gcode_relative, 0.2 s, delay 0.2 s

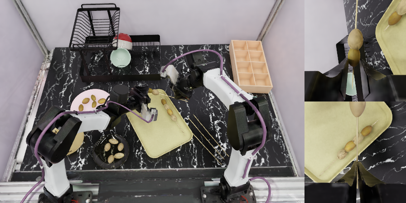R 384 -139 128, 19 58 -79, 95 -31 1, 2. L 418 -13 128, 55 -77 -34, -36 15 -92, 20. Camera -151 -25 956, 53 -1 -85, -4 -100 -1

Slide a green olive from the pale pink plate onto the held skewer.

T1 G91 G1 X0.5 Y-0.1 Z0.3 A0.0 B0.0 C0.0 S0.0
T2 G91 G1 X-0.1 Y-1.6 Z0.4 A-0.2 B0.1 C-0.6 S17.2
